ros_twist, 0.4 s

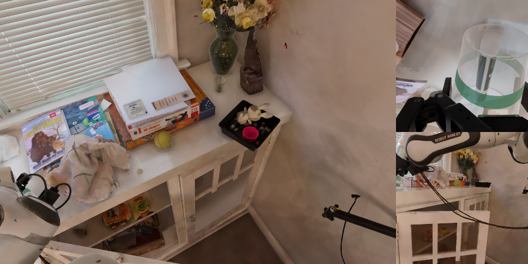R 937 174 420, 66 -1 -75, -28 92 -26, 78. Camera 307 4 1153, 45 -43 -78, -69 -72 1

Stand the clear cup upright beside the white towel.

twist: {linear: {x: 0.001, y: 0.000, z: 0.000}, angular: {x: 0.00, y: 0.00, z: 0.00}}
gripper: {position: 0.078}
